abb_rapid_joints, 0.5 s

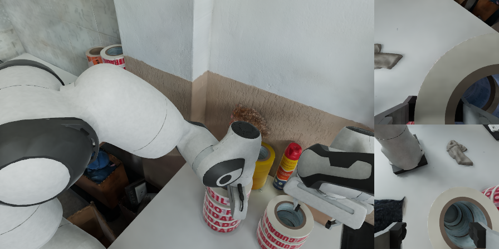R joints 10 -21 -6 -160 6 123 -113, 306 -265 219, -27 10 -96, 37 93 0, 77. L joints -13 -2 -34 -144 -2 143 -106, 316 -33 209, 0 -1 -100, 97 26 0, 36. Camera -126 -6 873, 73 19 -66, 26 -97 0
T_ROB_R: MoveAbsJ [9.8,-21.5,-6.3,-160.0,5.9,123.2,-112.7], vmax, fine, tool0;
T_ROB_R: g_MoveTo 76.8;
T_ROB_L: MoveAbsJ [-12.9,-1.8,-34.2,-143.9,-1.7,142.7,-105.8], vmax, fine, tool0;
T_ROB_L: g_MoveTo 36.1;

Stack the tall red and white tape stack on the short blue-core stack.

T_ROB_R: g_MoveTo 78.0;
T_ROB_L: MoveAbsJ [-12.6,1.2,-34.2,-144.1,0.7,145.1,-107.4], vmax, fine, tool0;
T_ROB_L: g_MoveTo 75.0;
